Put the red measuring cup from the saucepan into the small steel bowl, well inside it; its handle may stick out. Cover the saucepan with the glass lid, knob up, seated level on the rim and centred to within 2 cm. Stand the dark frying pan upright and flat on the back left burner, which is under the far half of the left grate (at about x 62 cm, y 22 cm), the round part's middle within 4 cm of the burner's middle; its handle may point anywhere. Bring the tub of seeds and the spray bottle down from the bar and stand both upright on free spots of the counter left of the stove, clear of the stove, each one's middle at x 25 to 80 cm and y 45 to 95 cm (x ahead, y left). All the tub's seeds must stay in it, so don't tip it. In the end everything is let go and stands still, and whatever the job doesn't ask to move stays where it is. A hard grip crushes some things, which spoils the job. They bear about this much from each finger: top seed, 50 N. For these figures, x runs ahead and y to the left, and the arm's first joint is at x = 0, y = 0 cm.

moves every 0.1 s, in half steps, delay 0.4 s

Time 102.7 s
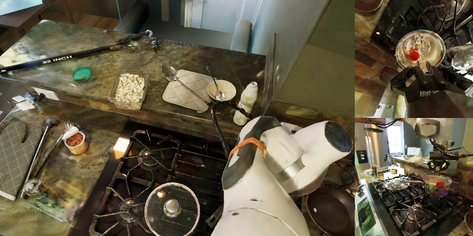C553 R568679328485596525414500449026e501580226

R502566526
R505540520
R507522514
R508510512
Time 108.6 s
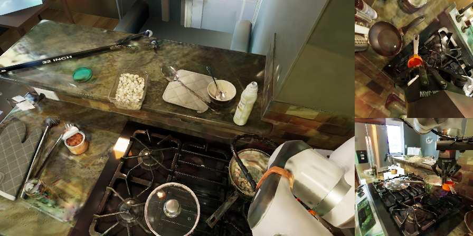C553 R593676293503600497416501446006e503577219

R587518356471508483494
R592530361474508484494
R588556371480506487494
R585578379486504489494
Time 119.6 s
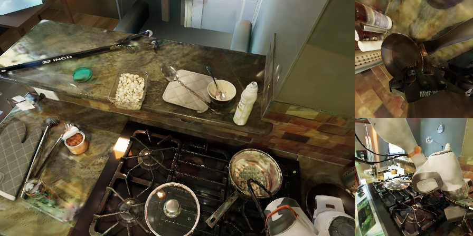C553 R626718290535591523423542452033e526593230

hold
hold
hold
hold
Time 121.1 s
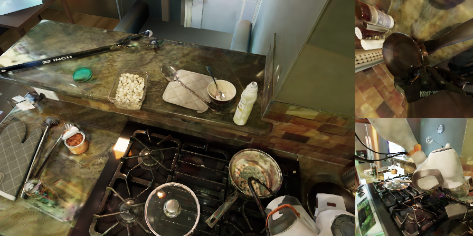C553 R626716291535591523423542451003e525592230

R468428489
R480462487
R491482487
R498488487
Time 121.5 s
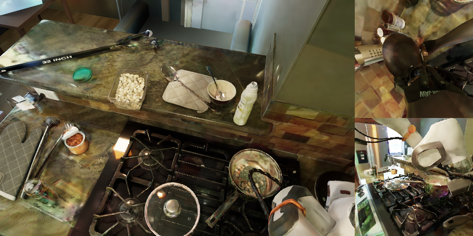C553 R623693294535591524424542451003e515583223

R502486490
R503482492
R502482495
R501486497
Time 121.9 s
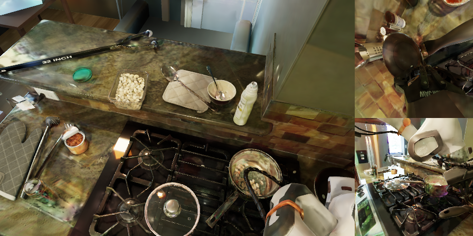C553 R620688293534591524423542451003e511580220

R497490499
R497496499
hold
R499504498
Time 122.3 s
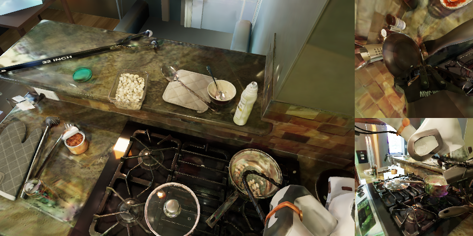C553 R620687292535591523423542452003e510580219

R500504500
hold
hold
hold
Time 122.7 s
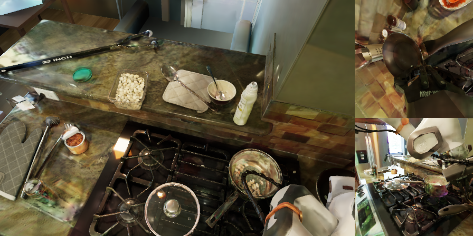C553 R620686292535591523423542452003e510579219

hold
R479474504
R456448506500502500496
R411420515
R375404518501504502496
R342416523
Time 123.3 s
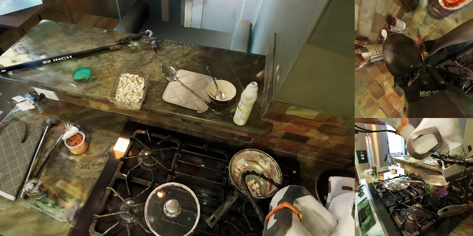C553 R620686292535591523423542452003e509579218

R324438523
R317466526
R315486527
R318494530
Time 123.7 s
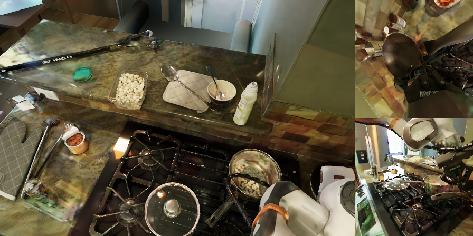C553 R610676296536591521423542452003e503576213

R323496530
R326494533
R330492531
R331490533
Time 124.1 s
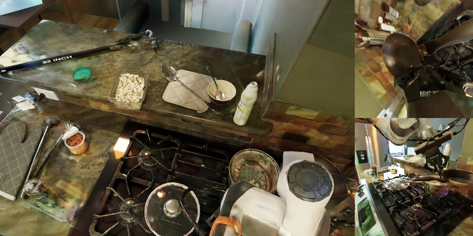C553 R583671302535591522422542453003e491572202

R334490534
R334492535
R337494536
R338500538
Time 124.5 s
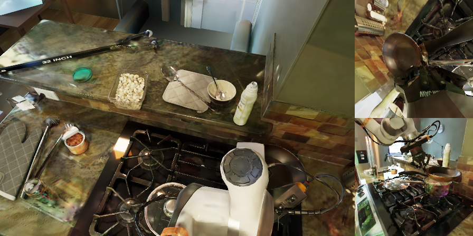C553 R556671308535591522422541453003e484571196

R339504540
R341510544
R341514548
R342520556
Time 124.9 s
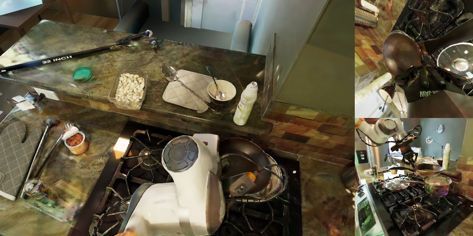C553 R529671314535591523422541453003e479571193

R342526563
R340532569
R337536572
R342546581
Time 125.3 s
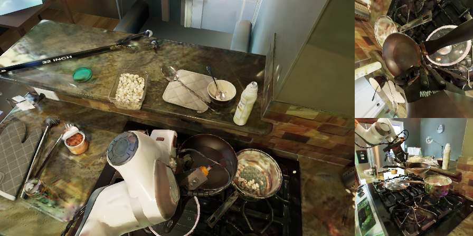C553 R504673318535591523422542453003e476571194

R343554589
R366574607496502502496
R384594622496504502496
R419610612
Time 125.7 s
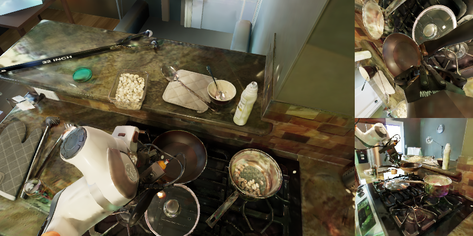C553 R479677325536590524423544453003e476572202

R443620593495504503496
R467604563495504503496
R482580540
R488544526
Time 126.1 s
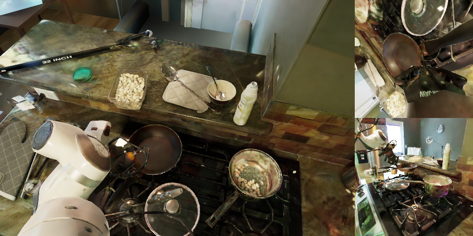C553 R462683334538589525424545453003e478574218

R492518520
R492502515
R492502511
R493504508497500499522
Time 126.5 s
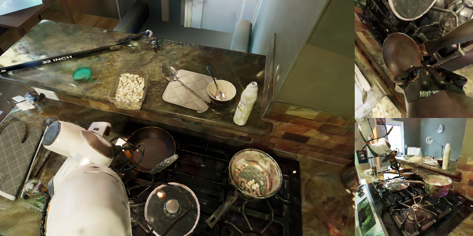C553 R456701344537590523423544454003e481583237

R495504507497500499522
R496504506497500499521
R496512502498500501512
R497518499
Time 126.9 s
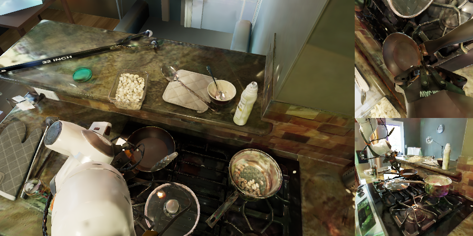C553 R455701345537590524423544454004e481584239

R498518496
R499512498
R497506499
hold
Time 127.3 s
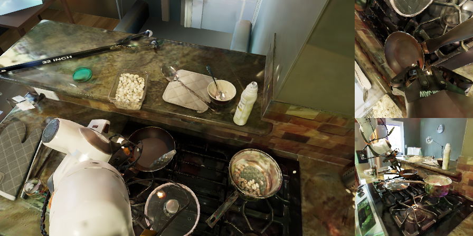C553 R455700346538589524423545454026e480584239

R498496501
R498496501
hold
hold
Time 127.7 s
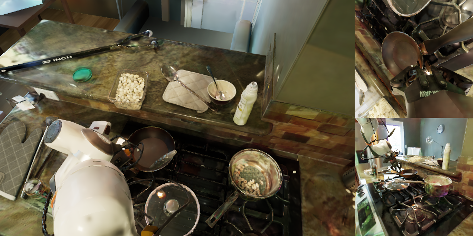C553 R455702346538590523423544454026e481585240

hold
hold
hold
hold
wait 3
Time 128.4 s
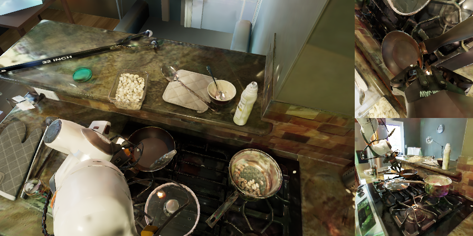C553 R454702346537590523423544454026e481585240

hold
hold
hold
R503500496
R503502496
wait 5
R487470493
R477438485
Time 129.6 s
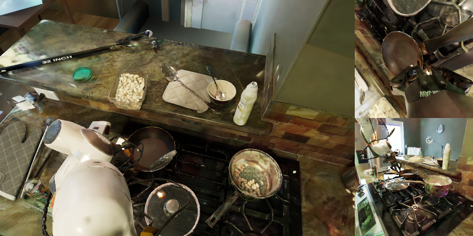C553 R455702346537590523423544454026e481585240

R498404465498502501509
R523380444496502500509
R568390412490510507516
R601410389487518515510
R620446369486526525516
R623472361486532534509
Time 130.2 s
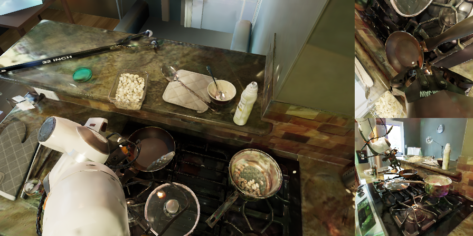C553 R453697346537590525423544455028e480583237

R619488358487534538515
R615494358487536542508
R607494364489536541514
R599492371489534541508
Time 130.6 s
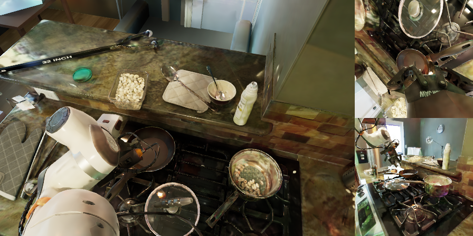C553 R468682332531594516415535461050e479574217

R574492392491528536510
R550492412493522530500
R515494445495510521500
R494496470496504513500
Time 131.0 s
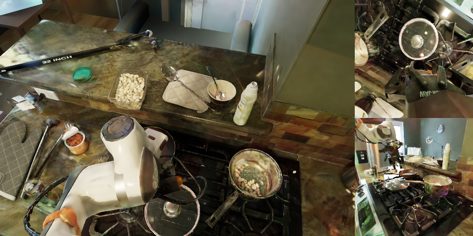C553 R488681313515599505404516479067e477571199

R480496487496498509500
R478496495496496509500
R477496498496496509500
R477496498496496509500
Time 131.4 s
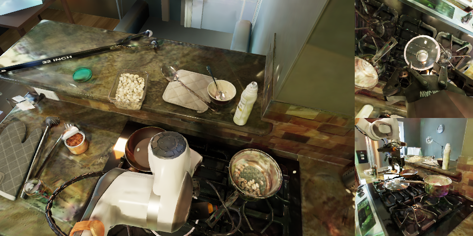C553 R500680301504600502400504491074e476571190

R481494503496498506500
R487494504
R492494506
R496496506
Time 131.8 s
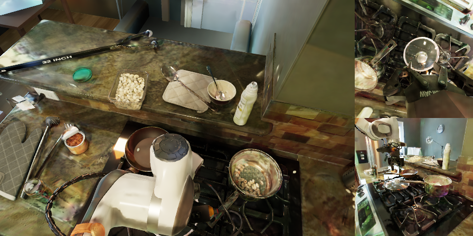C553 R499681299502600501400502491074e476571189

R500500504
hold
R501504502
R501504502
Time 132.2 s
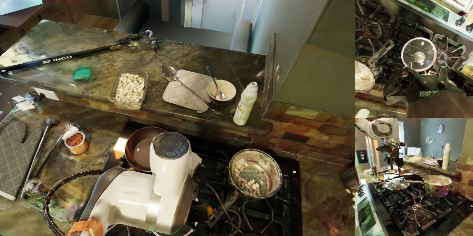C553 R497680299500600500400500490074e476571189

R501504502
hold
hold
hold
hold
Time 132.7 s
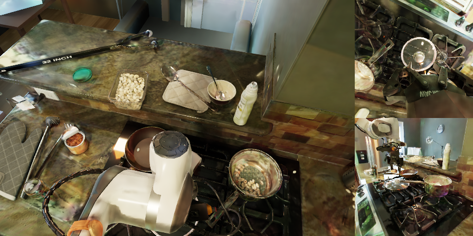C553 R497680299500600500400500490074e476571189

hold
hold
R501530502
R502562504
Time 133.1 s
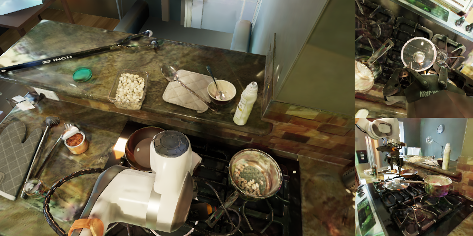C553 R497680299500600500400500490074e476571191

R502592504
R503612501
R504600498
R504582498
R506548499
R506524499
R508510498504500494500
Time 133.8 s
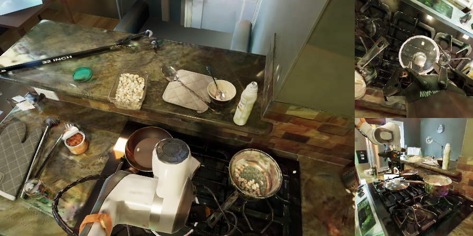C553 R497689300499600499401499490074e478571195

R507502496504500494500
R509502496504500494460
R509502496504500494460
R510502493504502494460
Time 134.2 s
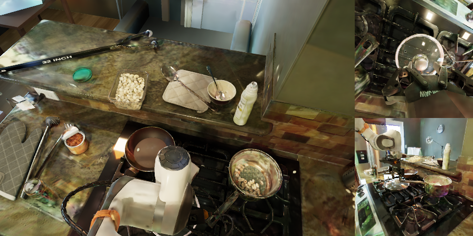C553 R496699300497600499401497490074e480571202

R507502492502502495460
R504498494501500497460
R502496495501500497460
R501496497500500500460
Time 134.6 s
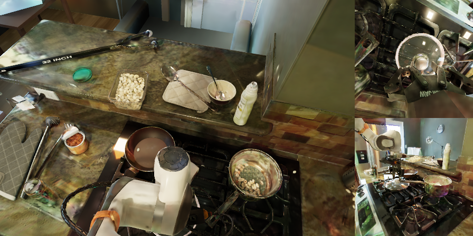C553 R497699301498600500401498490057e480571202

R502496499500500500460
hold
hold
hold
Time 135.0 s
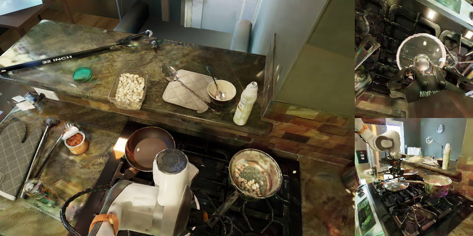C553 R497700300500600500400500490044e480571201

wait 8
R503464496
R506432490
R511382490
R516344492
R546340511503508501490
R573352526504518503490
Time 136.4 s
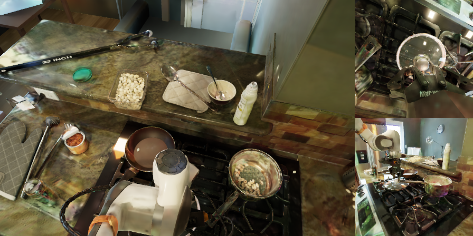C553 R498698300500600500400500490044e479571199

R612394545502528504490
R641432559497534504490
R659470568496536504490
R665494576494536505490
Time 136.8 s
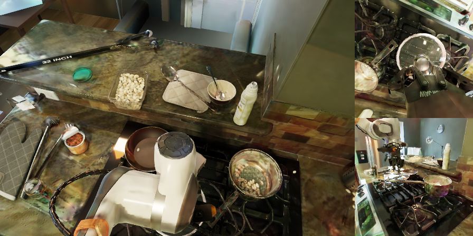C553 R502677300501600501400501493044e476571190

R667510580494534505490
R670518581493534504490
R668518582493532504490
R667518580493532504490
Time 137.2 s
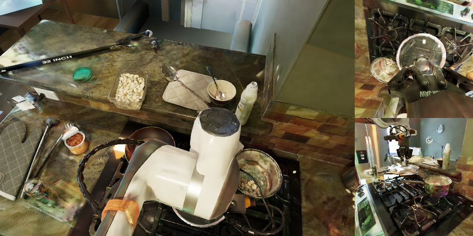C553 R522663305502600504400501509044e479571193

R641516573496526504490
R616518563495522503490
R571518548495514503490
R535516534495508503490
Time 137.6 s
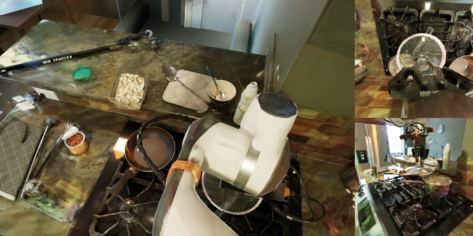C553 R544663312501600503403501523044e488572206

R510514524496504502490
R502512517
R498512514
R497514513
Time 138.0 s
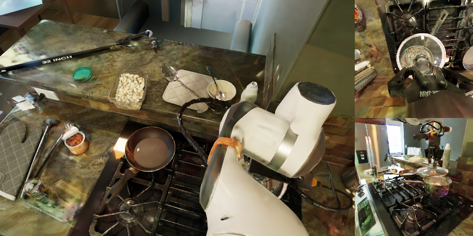C553 R564663319501600502406500535044e499576218

R499516512
R500514509
R501508506
hold
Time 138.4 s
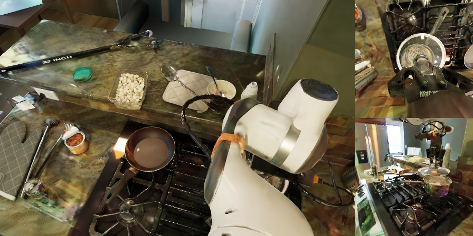C553 R565663320501600502407500536044e500577220

hold
R501496497
R500496496
R500498496
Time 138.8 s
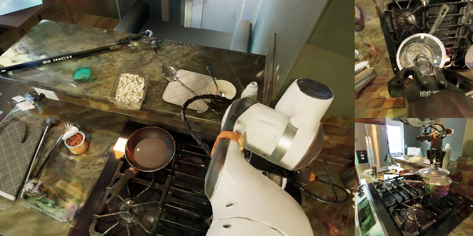C553 R565665322500600501407500536044e501578222

R498498496
R498498496
R498498496
R498498496
